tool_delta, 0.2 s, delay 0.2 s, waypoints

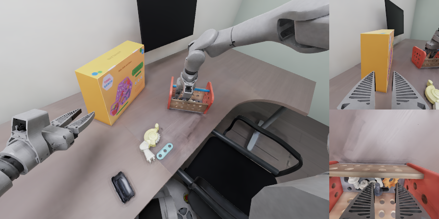R 158 556 607, 3 97 25, -100 1 9, 58. L -265 409 326, 18 35 92, 98 0 -19, 47. Base. Head -12 48. Camera 625, 7 74 67, 100 -9 0

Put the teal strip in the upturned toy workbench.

R503504495499500499501 L501500501500501501502 B500500500 E500499
